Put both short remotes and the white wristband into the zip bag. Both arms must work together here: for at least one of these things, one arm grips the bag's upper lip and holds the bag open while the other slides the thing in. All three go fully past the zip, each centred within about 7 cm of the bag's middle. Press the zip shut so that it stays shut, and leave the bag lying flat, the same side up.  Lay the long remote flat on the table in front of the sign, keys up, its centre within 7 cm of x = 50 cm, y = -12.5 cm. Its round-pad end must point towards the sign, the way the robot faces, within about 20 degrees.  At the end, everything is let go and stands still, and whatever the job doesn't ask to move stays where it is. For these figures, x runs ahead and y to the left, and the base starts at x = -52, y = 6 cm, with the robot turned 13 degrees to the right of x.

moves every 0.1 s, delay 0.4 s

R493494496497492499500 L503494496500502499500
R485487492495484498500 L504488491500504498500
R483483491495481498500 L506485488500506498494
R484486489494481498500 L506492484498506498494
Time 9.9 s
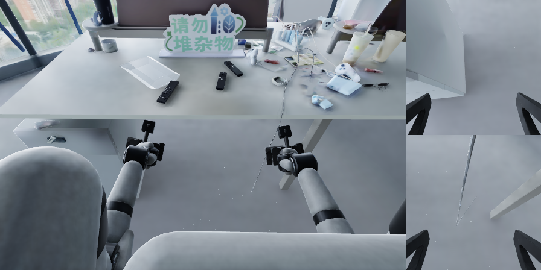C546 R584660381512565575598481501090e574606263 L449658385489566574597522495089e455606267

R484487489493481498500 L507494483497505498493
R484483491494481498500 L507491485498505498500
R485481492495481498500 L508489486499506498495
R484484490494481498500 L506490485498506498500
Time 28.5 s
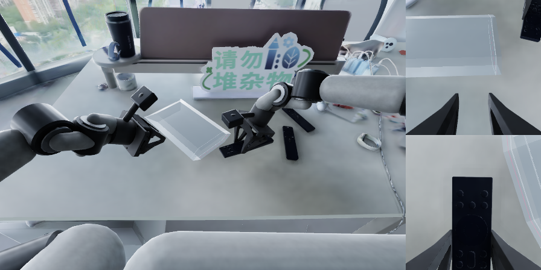C545 R532611348463592485466502594038e601530289 L477595342557564551567500426030e410557241

R510496519501520500490
R509497519501519500490e503508500
R509497518501519500490e502510501
R508501515500519501490
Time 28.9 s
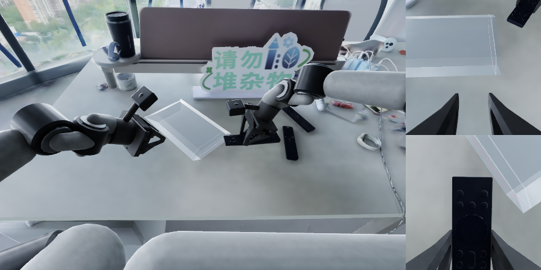C545 R536610355461592496494502600038e602530289 L477595342557564551567500426030e410557241

R508502515500519501490
R508501518501519500490
R508502518501520500490
R508502518500520501490
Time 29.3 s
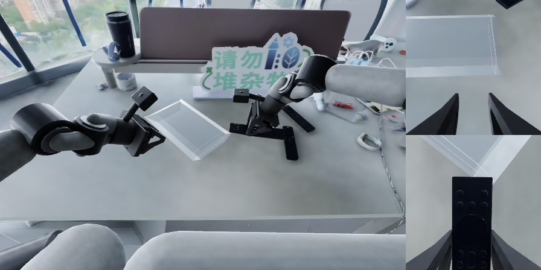C545 R540609362462592507519500598038e602532289 L477595342557564551567500426030e410557241

R508503517500519501490
R508503517500519500490
R508504516500519500490
R507505516500519500490
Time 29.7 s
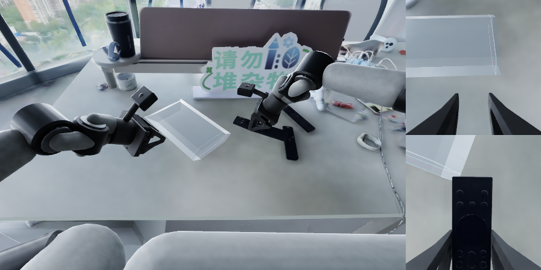C545 R545609370466592519549500587038e601537291 L477595342557564551567500426030e410557241

R508506516500519500490
R507508516500519501490
R507509516500519501490
R507510515499519501490
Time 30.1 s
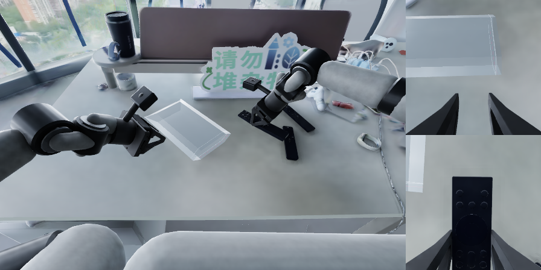C545 R549610377474592528572499570038e598543294 L477595342557564551567500426030e410557241

R506509515499519501490
R506508516500519501490
R506509516500519500490
R506511514499519500490
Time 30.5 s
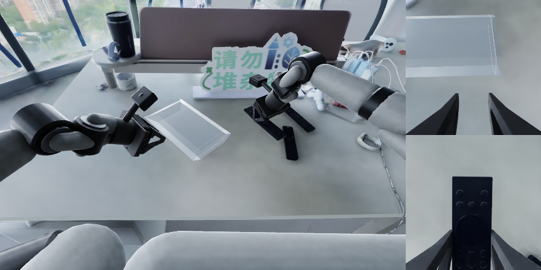C545 R553613383481592534587499550038e594551296 L477595342557564551567500426030e410557241

R504508513500518500490e441560498
R494515502500510501490e456547496 L499496501e500500500
R477529496499501505490
R491524497 L500504500
